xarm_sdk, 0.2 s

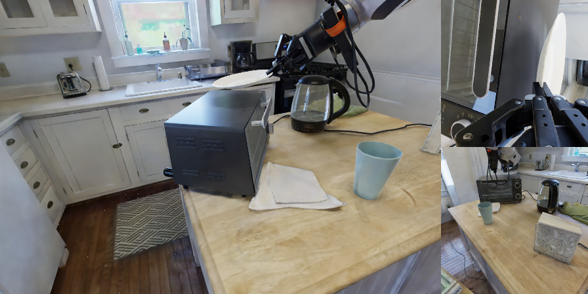R 711 -24 287, 56 60 -57, 37 43 82, 3. Camera 300 468 388, 72 -52 -46, -61 -79 -6
arm.set_servo_cartesian([711.0, -23.6, 287.2, 124.6, 1.2, 137.7])
arm.set_gripper_position(33)

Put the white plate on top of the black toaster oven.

arm.set_servo_cartesian([736.6, -0.1, 272.4, 122.2, 0.1, 139.6])
arm.set_gripper_position(5)
